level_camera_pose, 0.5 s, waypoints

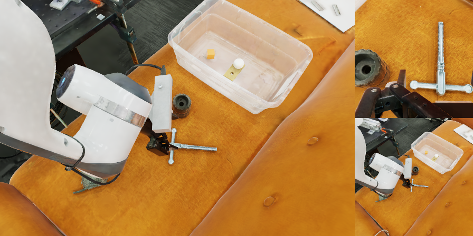R -3 652 275, 58 81 4, -2 7 -100, 87. Camera 729, 0 90 44, 100 0 0
R499663319558581504498507400087

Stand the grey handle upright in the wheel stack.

R499662316558581500494504400087
